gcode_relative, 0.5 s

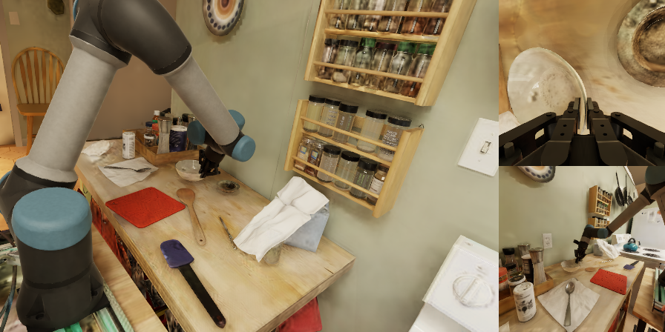R 545 279 57, -1 46 -89, 0 -89 -46, 7. Camera -90 -532 534, 69 62 -38, 71 -68 17

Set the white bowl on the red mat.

G91 G1 X0.0 Y-3.3 Z5.9 A0.0 B-0.6 C0.0 S0.1
